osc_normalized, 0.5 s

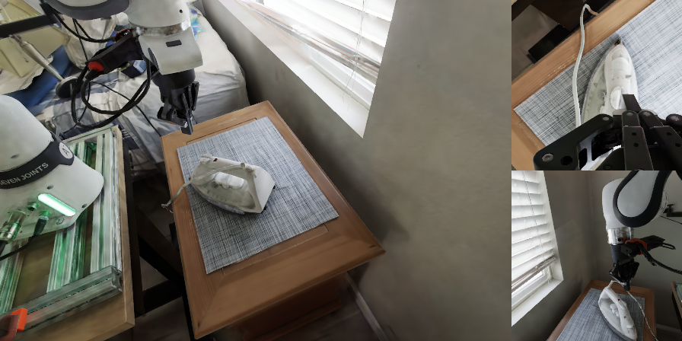R 293 -31 222, -13 9 -99, 62 78 -1, 0. Camera 309 -493 542, 16 64 -75, 91 -39 -14

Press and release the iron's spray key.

[0.010, -0.040, -0.138, 0.025, 0.013, -0.090, 0.99]
